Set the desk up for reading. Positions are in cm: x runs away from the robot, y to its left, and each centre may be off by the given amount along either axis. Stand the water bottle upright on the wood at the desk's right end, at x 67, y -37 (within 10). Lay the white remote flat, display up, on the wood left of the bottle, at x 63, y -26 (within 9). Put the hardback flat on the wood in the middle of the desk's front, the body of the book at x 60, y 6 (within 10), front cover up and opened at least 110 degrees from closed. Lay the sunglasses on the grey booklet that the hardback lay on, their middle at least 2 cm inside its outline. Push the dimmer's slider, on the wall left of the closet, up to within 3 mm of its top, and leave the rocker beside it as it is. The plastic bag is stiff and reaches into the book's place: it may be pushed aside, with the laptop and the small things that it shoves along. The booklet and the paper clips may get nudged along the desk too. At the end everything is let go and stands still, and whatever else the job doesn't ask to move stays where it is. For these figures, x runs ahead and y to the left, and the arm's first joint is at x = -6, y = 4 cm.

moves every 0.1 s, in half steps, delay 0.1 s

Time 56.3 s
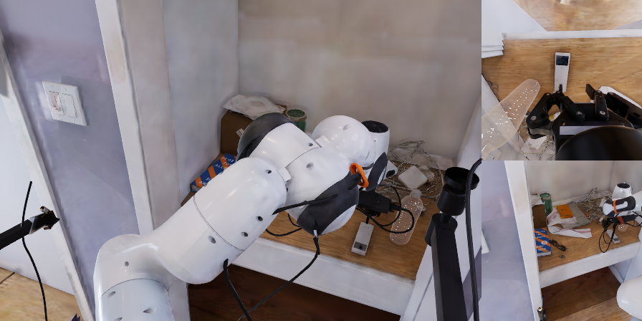C534 R580706476503599511406500533062e520591378

R333492588504466501500
R339490591506466497500
R345488592506466497500
R350486594507466495500
R350484596508466497500
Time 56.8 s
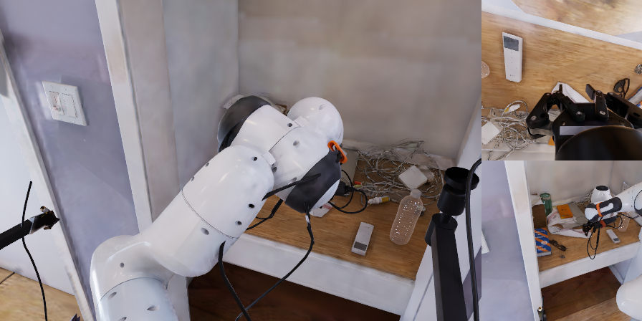C534 R551706491500599512401498514062e514587384

R352484598508466497500
R352490600508468497500
R355496601510470497500
R372514595508478497500
R391528586508486499500
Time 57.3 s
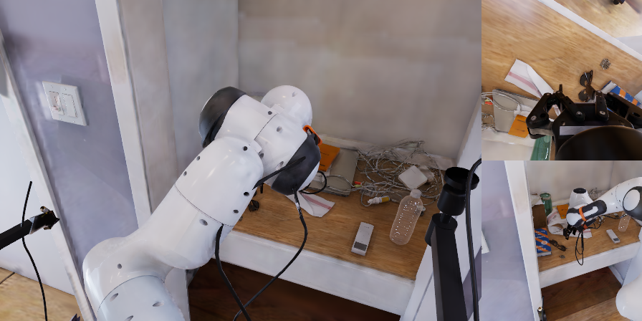C534 R519705507498599514400499493062e507587392

R425536571506494499500
R456536563506498499500
R485526553506500501500
R502516544508500501500
R510508539508500501500
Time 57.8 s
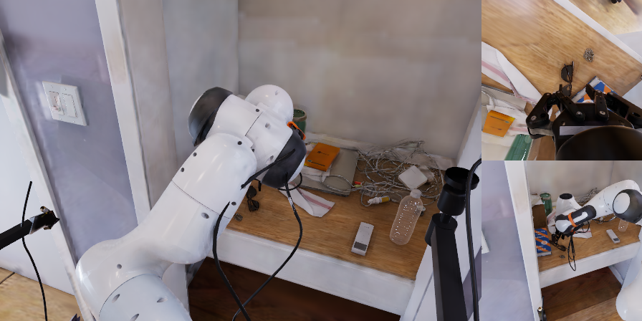C534 R509709511498599514400499490062e503589397

R511504537506500499500
R509504535506500499500
R507504533
R504506530
R501506522
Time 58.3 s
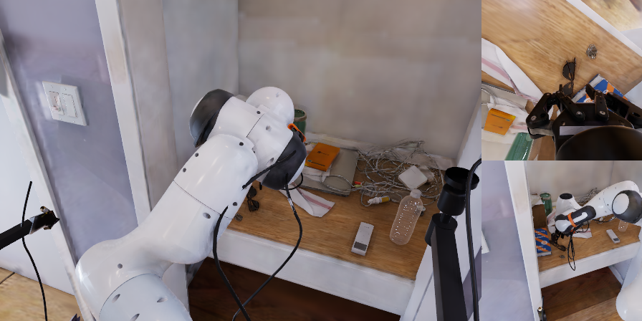C534 R510709514498599516400500491062e504591398

R502504514
R501500506
hold
R502496498
R501496496
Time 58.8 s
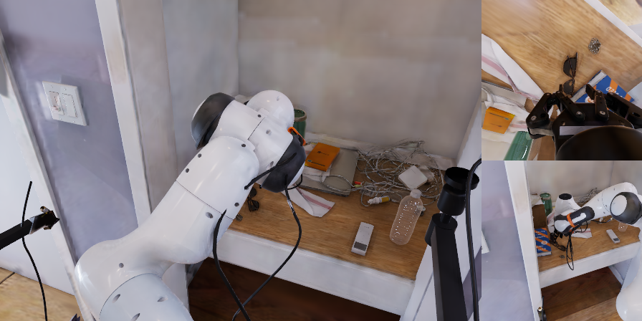C534 R510710516498599517400500491062e504593400

R501498494
R499498494
R499498494
R499498494
R499498494
R499498494
R499498494
R499498494
R499498494
R499498496
R501496496
R502496498
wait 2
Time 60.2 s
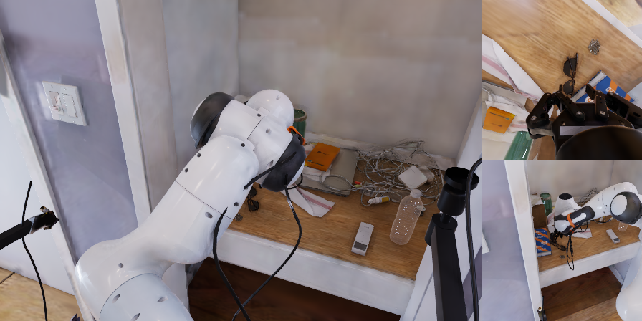C534 R511709516499599517400500491062e504592400

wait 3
R501528504
R501554506500498502500
R501566510
R498572516
R497556521
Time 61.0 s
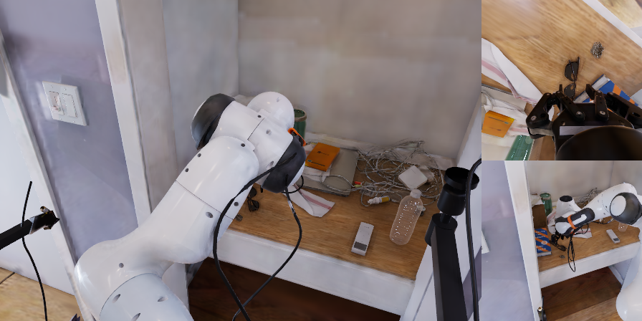C534 R511715514498599516400500490062e504594400

R497536523
R499518524
R501510524
R501510524502498500460
R501510522502498500460
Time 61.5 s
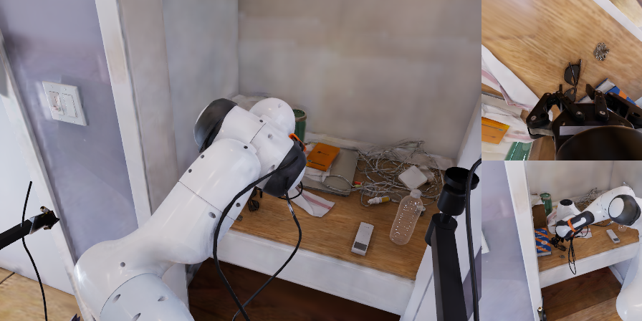C534 R511718515498599516400500490059e505597401

R501512518502498500460
R500512512500498500460
R501508506500498500460
R502504502500498500468
R502500500500500500477
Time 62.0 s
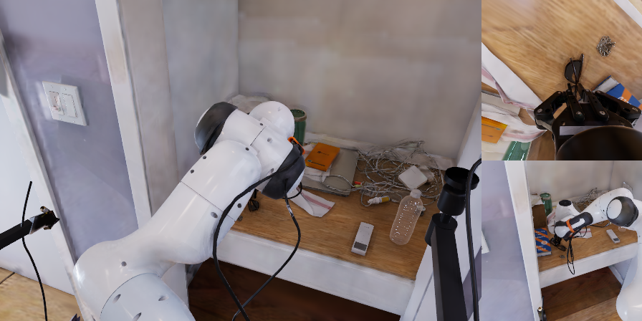C534 R511720517498598517401500489014e505599403

R502496498498500500486
R499496496498500500495
R499496494498500500495
R497498494
R497498494
R497498494
R497498494
R497498494
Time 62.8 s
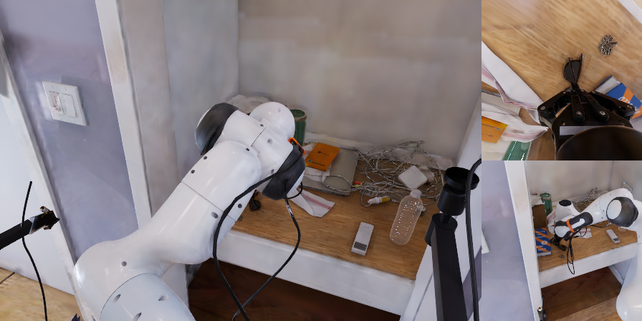C534 R511720517498599517401500489004e505599403

R499470496
R501444496
R517424494
R535410489
R544428484
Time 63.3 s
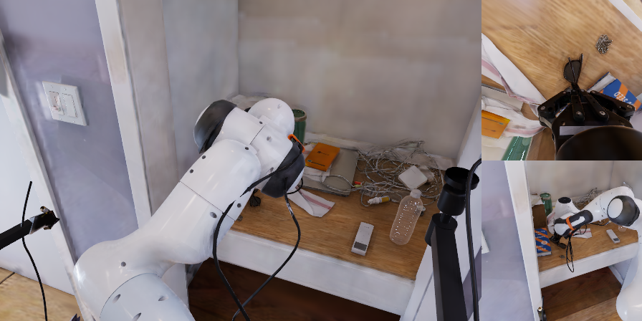C534 R514711518499599517401501489004e505596401

R544450482
R528476484
R510490486
R499496490
R493496493
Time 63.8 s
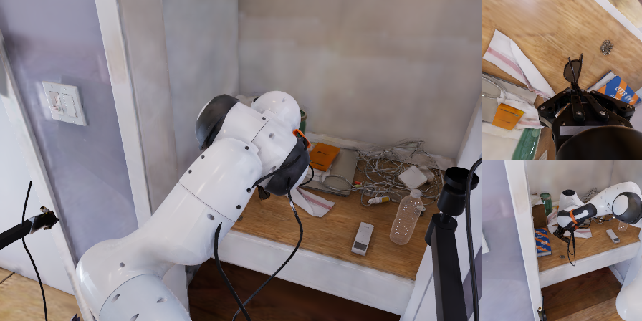C534 R519707516500599516401501489004e506593399

R493496493
R495496493
R497496492
R499496494
R499496494
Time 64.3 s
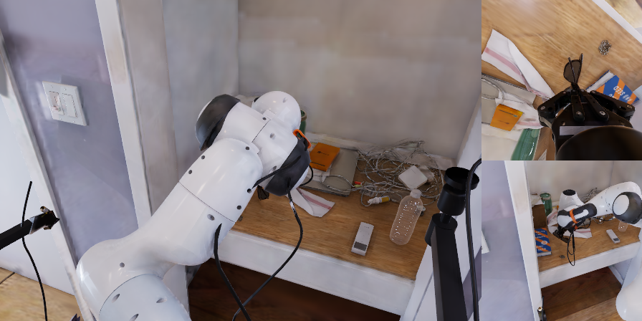C534 R518707516498599517401500489004e506593398

R499496496
R500496498
hold
hold
hold
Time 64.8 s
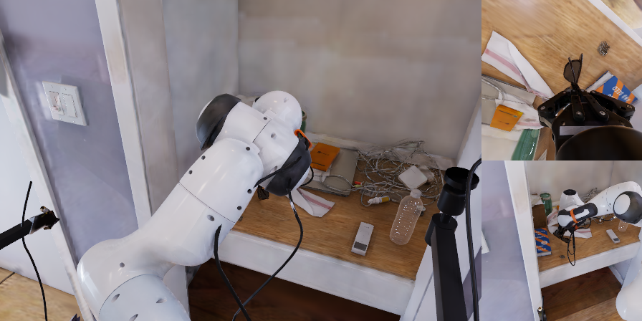C534 R518707515498599517401499489004e506593397

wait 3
R522502485500506500496
R542502468500510500496
R578502439500520500496
R605500417502528498496
R624498402504534497496
